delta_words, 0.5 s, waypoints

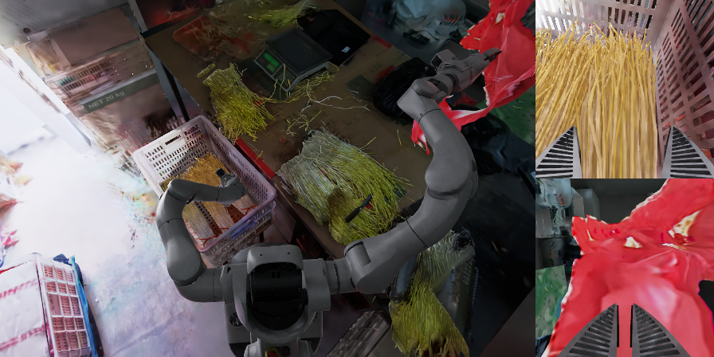R 740 634 780, 83 4 55, 6 -100 -2, 16. L -244 1374 688, -30 81 50, 73 -14 67, 115. Camera 1179, -1 89 46, 100 1 0

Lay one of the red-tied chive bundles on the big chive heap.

R close 3 L right 2 down 47 near 8 tipnear 1 open 2
